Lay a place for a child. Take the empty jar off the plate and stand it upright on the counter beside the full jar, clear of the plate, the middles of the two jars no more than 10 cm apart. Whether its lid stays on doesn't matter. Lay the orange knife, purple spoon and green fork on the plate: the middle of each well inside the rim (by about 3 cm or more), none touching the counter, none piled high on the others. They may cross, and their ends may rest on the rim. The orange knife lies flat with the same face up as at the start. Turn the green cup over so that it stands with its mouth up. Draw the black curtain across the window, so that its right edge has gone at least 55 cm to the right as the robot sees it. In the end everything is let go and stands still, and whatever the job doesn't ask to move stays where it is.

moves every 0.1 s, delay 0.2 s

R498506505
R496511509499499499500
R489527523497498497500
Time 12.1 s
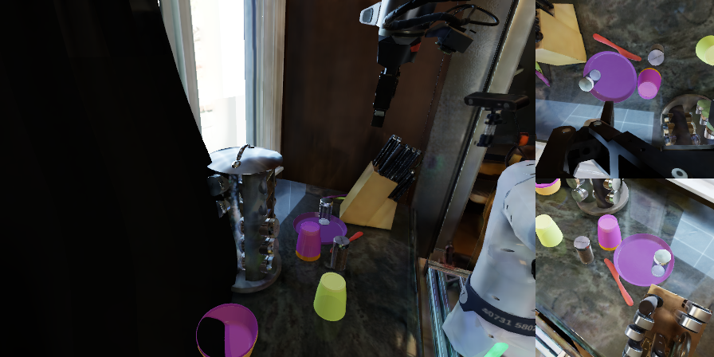C523 R558530392503598521457520412084e657488318

R484541537496497496500
R479555551495496494500
R476564559494495492500
R476567563494495491500
R477567564494494490500
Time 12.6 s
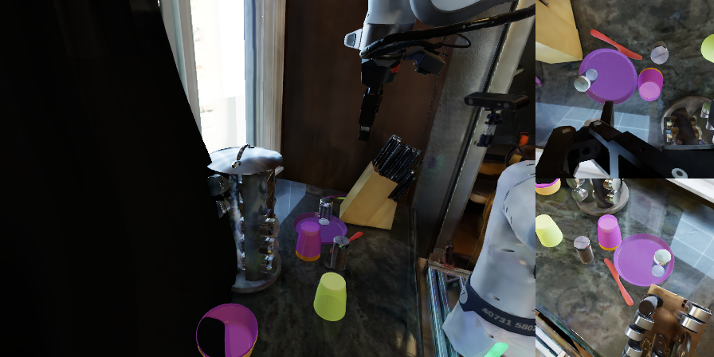C523 R554541401504598517460517410084e651483323

R482566565494494491500
R487564567494495491500
R495561569494495493500
R501560571493495493500
R506561571493495494500
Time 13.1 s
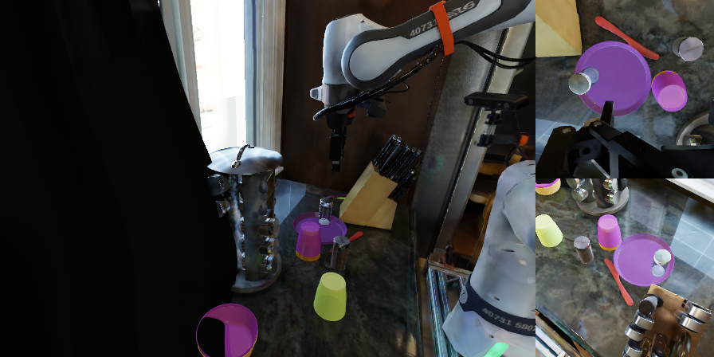C523 R547568421512599508467512406084e629473340

R507561570492496495500
R505559565492496496500
R504557562492497497500
R501544550494497498500
R499533539495498498500
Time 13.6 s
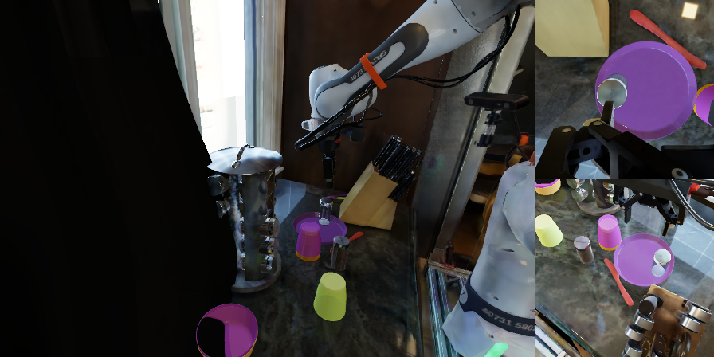C523 R551592444518598500473505404084e605473358

R496517525497499499500
R495505514
R495497508
R497495504
R498495502
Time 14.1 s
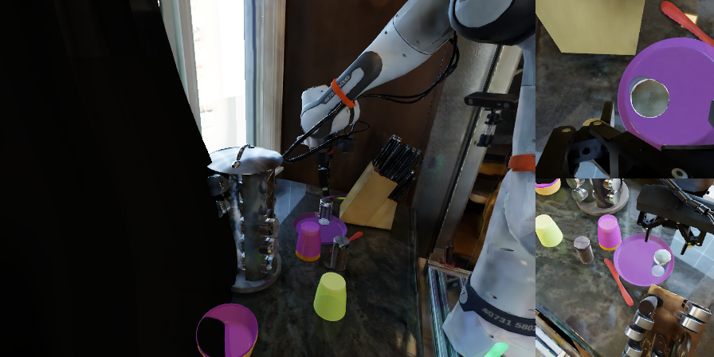C523 R552603455522597496475501403084e591478369

R498496501
R500496501
R500497500
R501498500
hold
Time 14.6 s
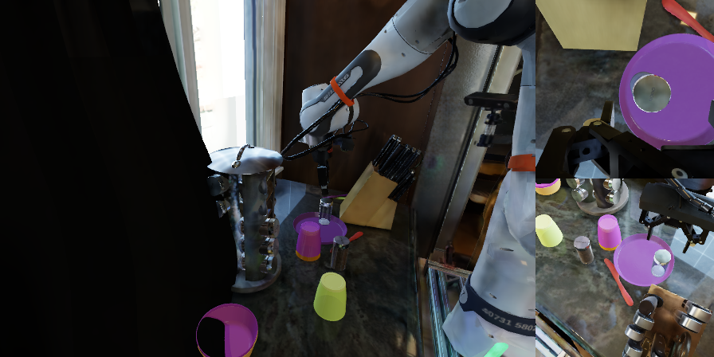C523 R551602455521598495475500403084e591478369

hold
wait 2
R501507499500500501494
R503515499500500501494
R504529500500500500488
R505542501501500500493
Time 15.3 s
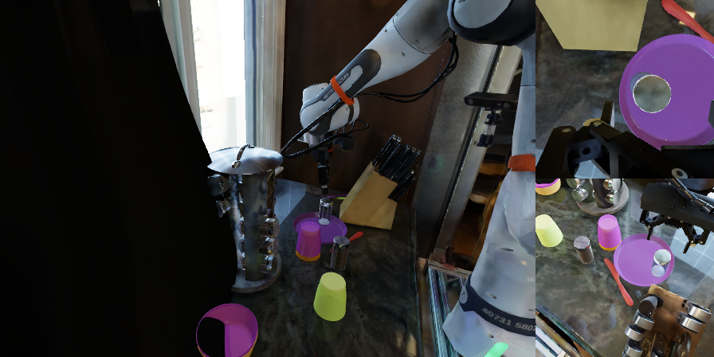C523 R552602455520598494475500403081e591478369

R503547502501500500492
R502546502
R500539502
R499531503
R498524502
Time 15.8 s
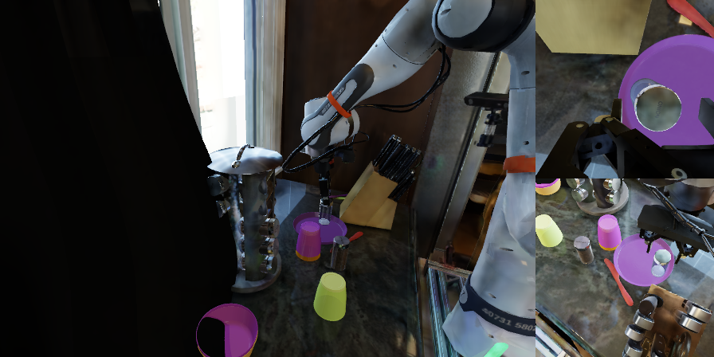C523 R553613455520598494475499403070e587480372

R498519502
R498515502
R499514502
R499512502
R499511502
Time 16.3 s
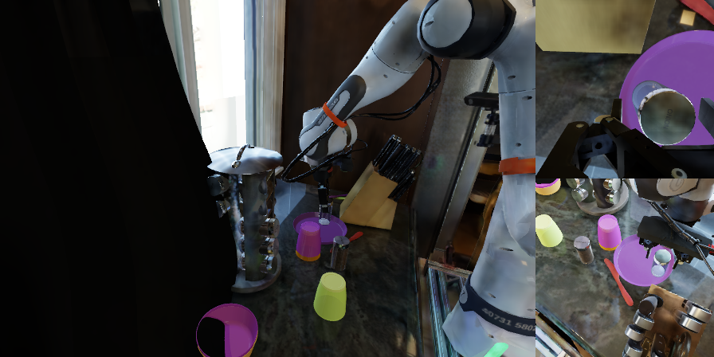C523 R553620455521598494475499403070e584483375

R499510502
R499509501
R499509501
R499508501
R499508501
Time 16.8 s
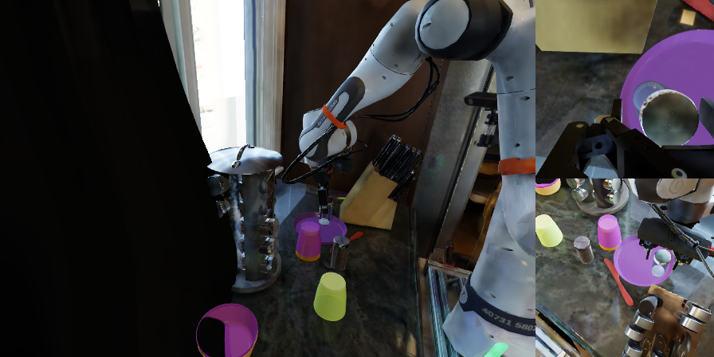C523 R553621455520598494475499403070e584483376

R500506500
R500503500
hold
hold
R500498500
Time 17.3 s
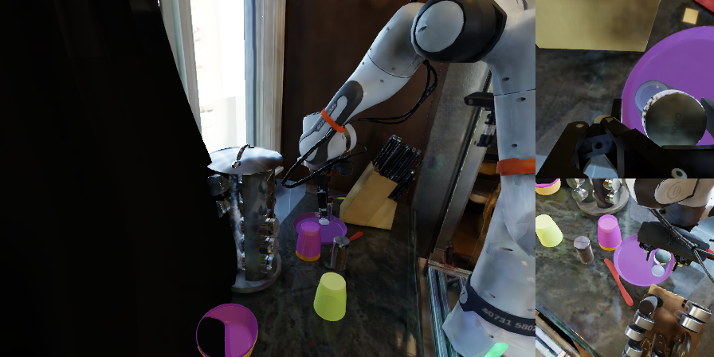C523 R553623456520598495475500403070e583484377

R500498500
R500498500
R500498500
R500498500
R500498500
R500498499
R499498499500500500460
R499498499500500500460
R499498499500500500460
R499498499500500500460
R500498499500500500460
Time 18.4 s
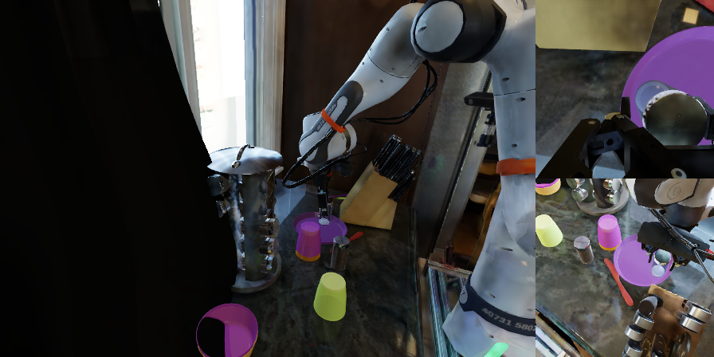C523 R553623456520598495475500403050e583484377

R500498499500500500460
R500498499500500500460
R500498499
R500498500
hold
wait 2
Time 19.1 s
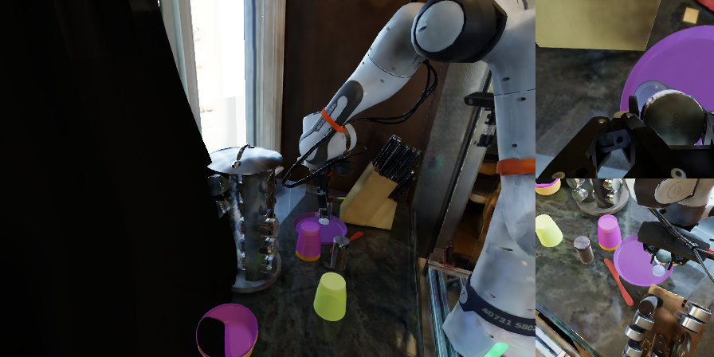C523 R553623456520598495475500403043e583484376

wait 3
R501492499
R501483499
R500463499
R501446500
R507445482
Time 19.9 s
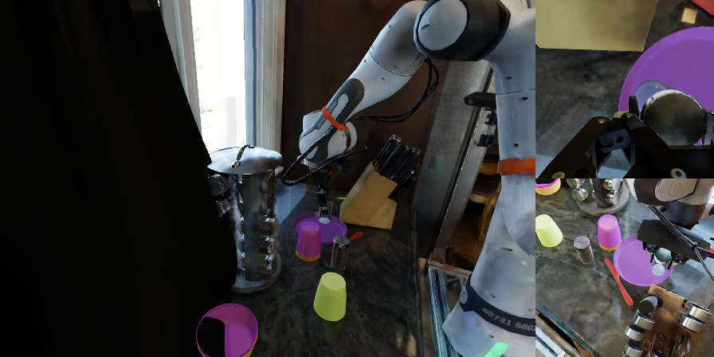C523 R553621455520598494475499403043e584483375

R513451464
R520469441
R525485424
R528499413
R528506409
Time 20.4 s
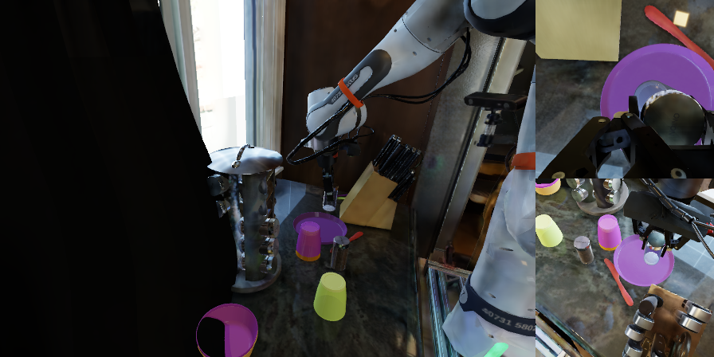C523 R555604446519598493475498403043e597476365

R526512411504500501490
R524517416504500501490
R520519429504500502490
R517520441504500502490
R510522463505500502490
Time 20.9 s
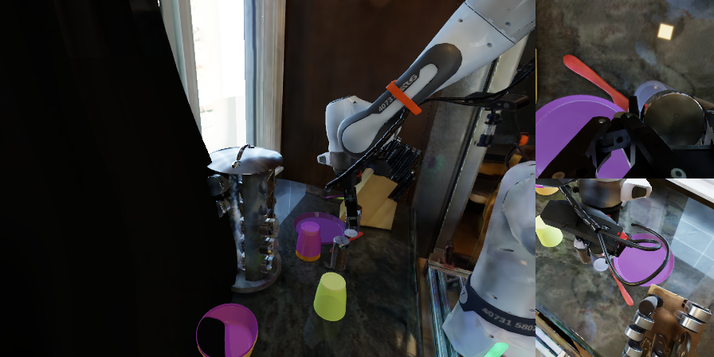C523 R564608412522597491476497403043e615471350

R505524480505501501490
R500523494504501501490
R498522501504501500490
R497520506503501499490
R498519508503501498490
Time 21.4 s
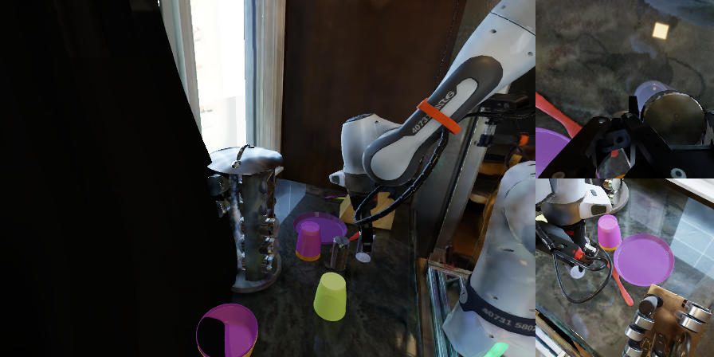C523 R568616398519598492476497403043e622471345

R498518508503501498490
R498516508503501498490
R498514508503501498490
R498511508
R498509508
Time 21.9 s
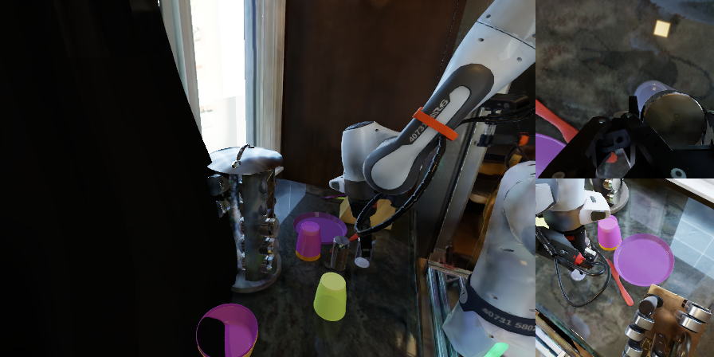C523 R568620397519598493476498403043e618471347

R498507508
R498506508
R498506508
R498506508502500499514
R498506506502500499514
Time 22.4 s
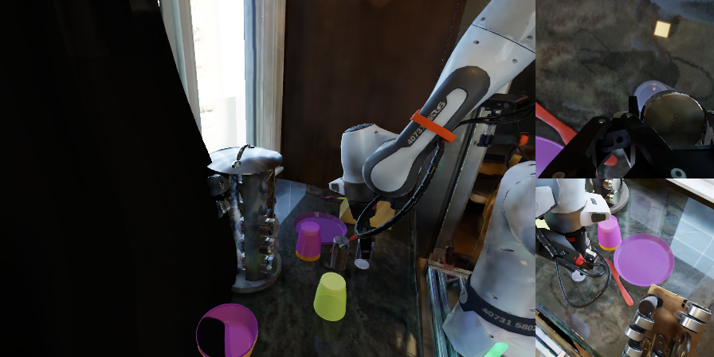C523 R568621398519598493476498403043e617471348

R498505505501500499514
R498503504500500499512
R499501503
hold
hold
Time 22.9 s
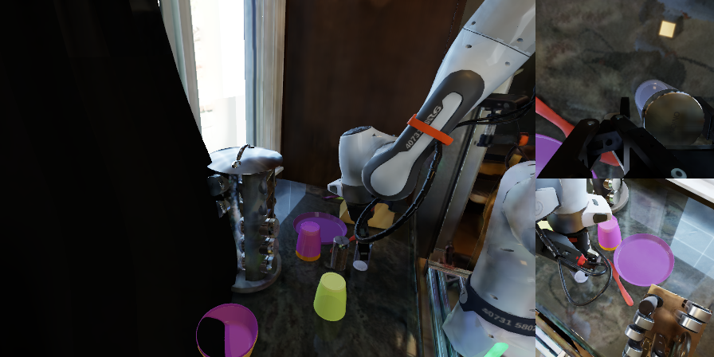C523 R568623399520598495476500403057e614471350

R501499498
R501499498
R501499498
R501499498
R501499498
R501499498
R501499498
R501499498
R501499498
R500499498
R500498499
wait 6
R500491499
R500483499
